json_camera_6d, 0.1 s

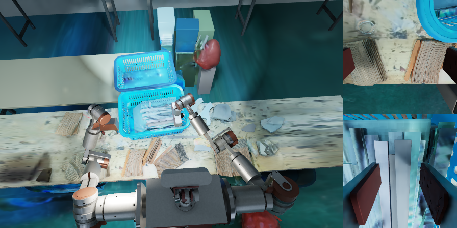R 28 40 1418, -5 31 95, 18 94 -30, 37. L -398 121 1259, 2 49 87, 100 -6 1, 84. Camera 1402, -2 -51 -86
{"right": {"position": [0.028, 0.040, 1.418], "rotation": [0.983, -0.153, 0.105, 0.177, 0.939, -0.296], "gripper": 0.037}, "left": {"position": [-0.398, 0.121, 1.259], "rotation": [-0.061, -0.870, 0.489, 0.998, -0.063, 0.013], "gripper": 0.084}}

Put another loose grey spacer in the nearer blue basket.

{"right": {"position": [0.027, 0.034, 1.408], "rotation": [0.983, -0.147, 0.108, 0.173, 0.940, -0.294], "gripper": 0.036}, "left": {"position": [-0.398, 0.121, 1.259], "rotation": [-0.062, -0.869, 0.490, 0.998, -0.063, 0.015], "gripper": 0.084}}
